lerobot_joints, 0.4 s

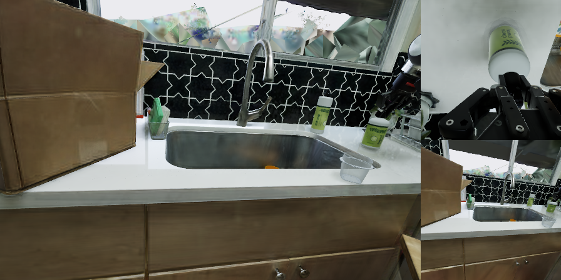R joints 0 -9 -64 -127 -4 146 -12, 539 275 392, 29 23 -93, -63 77 -1, 26. Camera -517 424 489, 81 49 -32, 54 -83 10
{"j1.pos": 0.4, "j2.pos": -8.9, "j3.pos": -63.7, "j4.pos": -127.5, "j5.pos": -3.8, "j6.pos": 145.7, "j7.pos": -11.5, "grip.pos": 29}

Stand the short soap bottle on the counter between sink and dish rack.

{"j1.pos": 0.3, "j2.pos": -9.4, "j3.pos": -63.6, "j4.pos": -127.6, "j5.pos": -4.0, "j6.pos": 145.6, "j7.pos": -11.4, "grip.pos": 0}
